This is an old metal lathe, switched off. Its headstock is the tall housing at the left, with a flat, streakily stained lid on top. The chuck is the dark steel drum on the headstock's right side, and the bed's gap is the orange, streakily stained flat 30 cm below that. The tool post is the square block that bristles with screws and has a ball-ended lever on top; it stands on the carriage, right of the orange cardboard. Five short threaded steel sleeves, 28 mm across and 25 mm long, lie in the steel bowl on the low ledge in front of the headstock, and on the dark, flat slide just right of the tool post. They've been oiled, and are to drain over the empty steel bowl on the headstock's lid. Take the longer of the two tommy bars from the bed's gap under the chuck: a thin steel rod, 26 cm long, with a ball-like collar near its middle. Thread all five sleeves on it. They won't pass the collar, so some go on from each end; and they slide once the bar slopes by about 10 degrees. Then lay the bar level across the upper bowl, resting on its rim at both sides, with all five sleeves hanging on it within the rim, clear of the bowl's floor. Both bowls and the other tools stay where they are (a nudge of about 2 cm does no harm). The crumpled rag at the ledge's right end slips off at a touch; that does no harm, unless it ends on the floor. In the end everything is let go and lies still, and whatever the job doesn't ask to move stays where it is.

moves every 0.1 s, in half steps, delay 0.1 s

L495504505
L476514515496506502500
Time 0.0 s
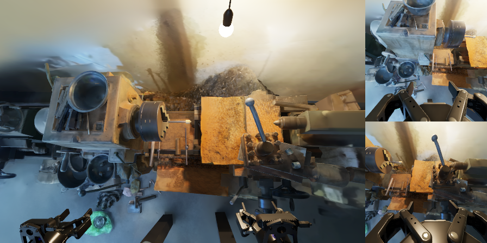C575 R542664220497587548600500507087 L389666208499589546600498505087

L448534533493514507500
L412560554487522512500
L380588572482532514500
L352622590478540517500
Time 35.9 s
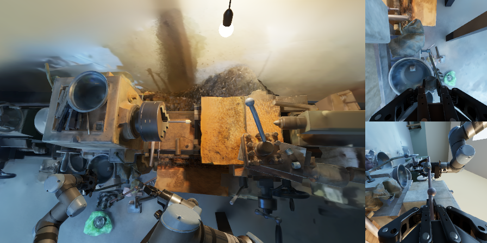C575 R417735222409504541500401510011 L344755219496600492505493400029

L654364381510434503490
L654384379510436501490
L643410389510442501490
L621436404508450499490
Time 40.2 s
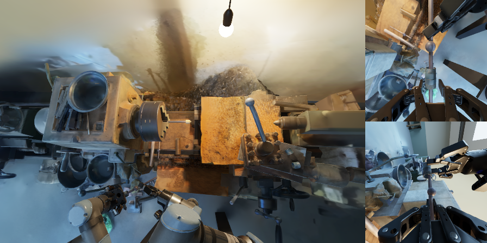C575 R417735222409504541500401510011 L393735206498600499547500412043

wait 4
L500488502
L500476502
L500464502
L502464500
L496462502
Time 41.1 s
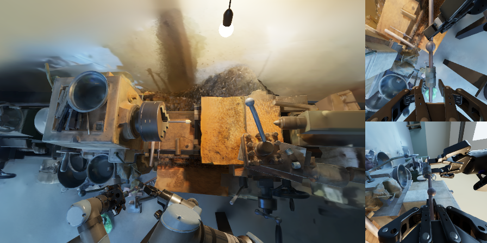C575 R417735222409504541500401510011 L393732206498600499547500412043

L491462505
L485460510
L481458511
L479460513
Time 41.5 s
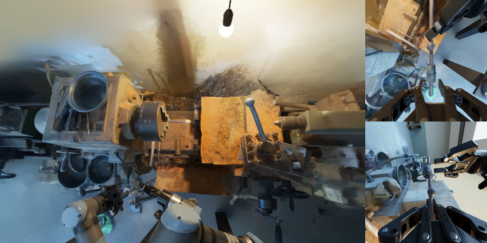C575 R417735222409504541500401510011 L392728207498600499547500412043

L485470510
L491480507
L494488503
L498494502
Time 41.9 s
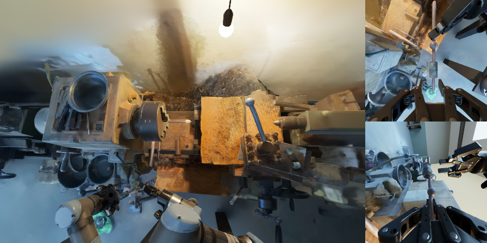C575 R417735222409504541500401510011 L390724208498600499547500412043

hold
hold
hold
hold
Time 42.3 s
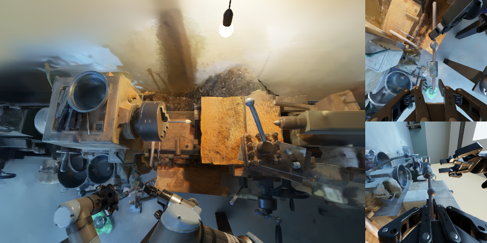C575 R417735222409504541500401510011 L390724208498600499547500412043

hold
L495506505500498498500
L481516521500488498500
L457534542499472496500
L428556568501454494500
L401582590501434492500
L375612607501418490500
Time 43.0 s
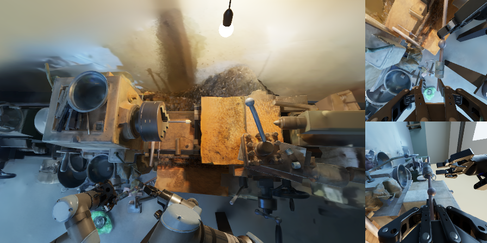C575 R417735222409504541500401510011 L384728214500600499558499419043

L351642614498406488500
L337672614496396488500
L370640585497418490500
L367658576497416490500
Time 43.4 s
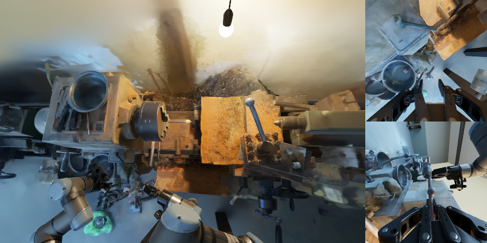C575 R417735222409504541500401510011 L367745227505600499584495447043

L367674566497414490500
L362694556496410488500
L365706546494408489500
L379698534494414489500
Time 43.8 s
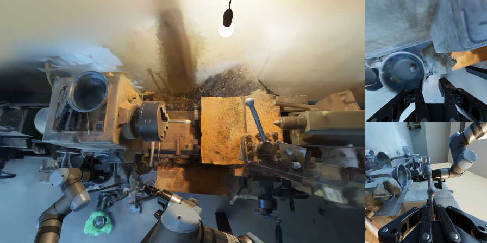C575 R417735222409504541500401510011 L351766235510600500597490479043

L402674521495426491500
L429634511495444493500
L454588506498464496500
L474552501500480498500
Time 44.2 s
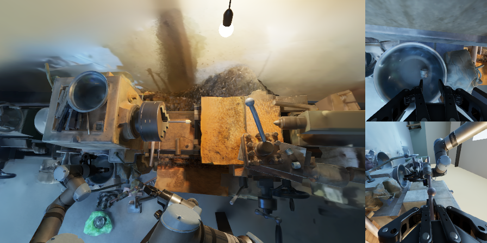C575 R417735222409504541500401510011 L340785238513599501599487508043

L486526500500490498500
L492512499
L496506501
L498504500
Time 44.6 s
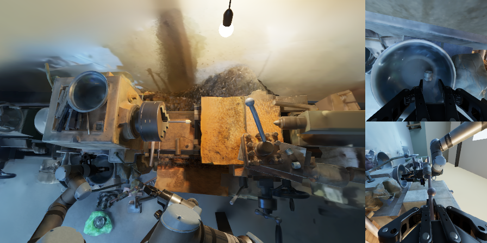C575 R417735222409504541500401510011 L338788238514599502598486512043

hold
hold
hold
hold
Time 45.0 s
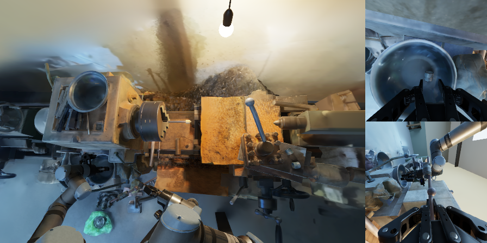C575 R417735222409504541500401510011 L338789238514599502598486512043

hold
L500510500
L500522500500502500500
L500534502500504500500
L500542502
L502544502
L504542501
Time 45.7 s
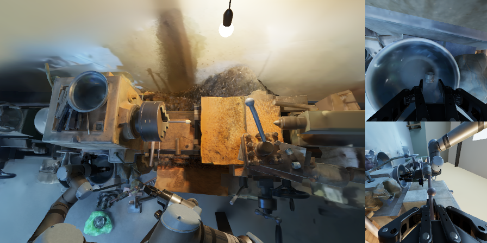C575 R417735222409504541500401510011 L338793238514599501598485511043

L504540501
L506538501
L506534501
L506526499
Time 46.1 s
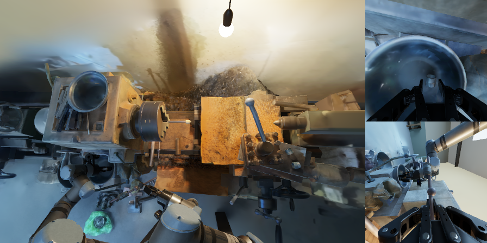C575 R417735222409504541500401510011 L338797238514599502598486511043

L504518499500502500460
L504510499500502500460
L502506500500502500460
L502504500
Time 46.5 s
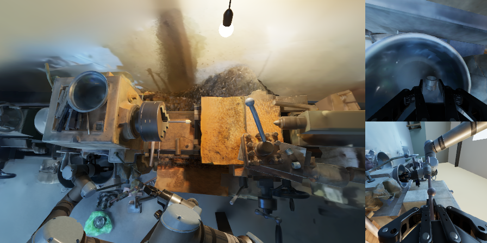C575 R417735222409504541500401510011 L339799238514599502598486511031

L502502500500500500469
L502502500500500500471
L502502500500500500471
L502502500500500500471
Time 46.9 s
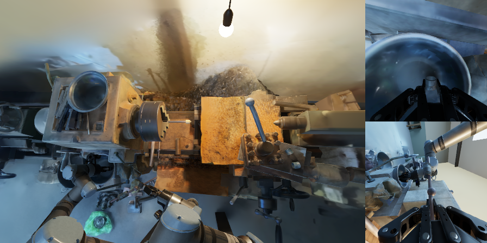C575 R417735222409504541500401510011 L339799238514599502598486510029

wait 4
L504490498
L504478498
L504478498
L498466500
L494460501
L492456501
L490462501
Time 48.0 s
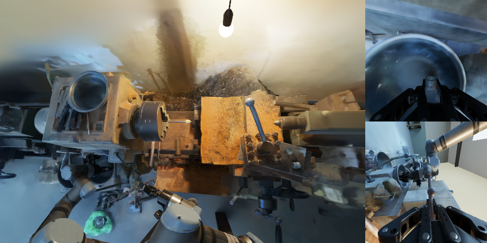C575 R417735222409504541500401510011 L339796238515599501598485510029

L492470501
L492480501
L494488501
L496492501
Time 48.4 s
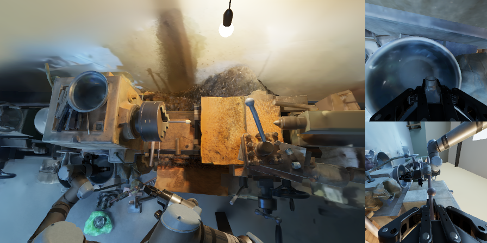C575 R417735222409504541500401510011 L338793238515599501598485510029

L496494501
L496494501
L498496500
hold
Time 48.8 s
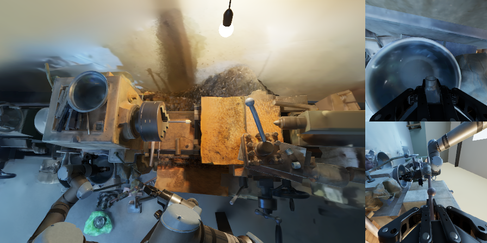C575 R417735222409504541500401510011 L338792238514599502598486510029

hold
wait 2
L502494498500502500490
L505476493500510502490
L512448484501520504490
